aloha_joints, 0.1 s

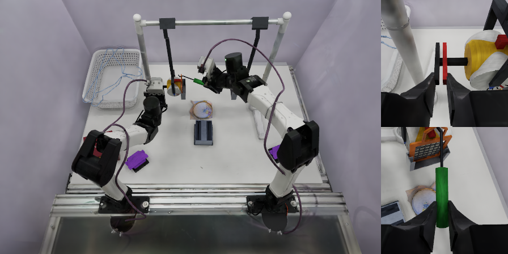R joints 26 102 94 -24 -24 -39, 438 -32 246, 50 71 -49, 86 -36 36, 17. L joints -26 91 43 44 -26 -2, 446 171 185, 100 0 -7, 0 -100 1, 17. Camera -177 35 956, 50 0 -87, 0 -100 0
[-0.450, 1.593, 0.756, 0.762, -0.446, -0.040, 0.20, 0.451, 1.784, 1.644, -0.422, -0.423, -0.687, 0.19]

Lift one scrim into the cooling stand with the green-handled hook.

[-0.450, 1.593, 0.756, 0.762, -0.446, -0.040, 0.00, 0.471, 1.820, 1.684, -0.455, -0.413, -0.682, 0.00]
